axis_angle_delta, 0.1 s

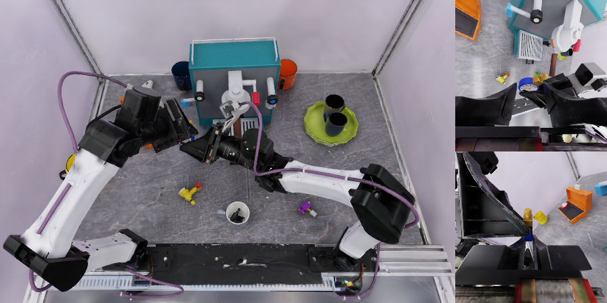R 238 137 275, 41 91 4, 65 -26 -71, 15. L 255 145 299, 65 -31 -70, 12 -86 49, 60. Camera -162 11 952, 49 3 -87, 1 -100 -2

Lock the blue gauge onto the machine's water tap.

right position: 0.4 -0.2 -0.3; rotation: -0.36 0.48 -0.80 1.8; gripper: 0.0
left position: 0.0 0.0 -0.3; rotation: 0.74 0.59 0.34 0.4; gripper: 6.0
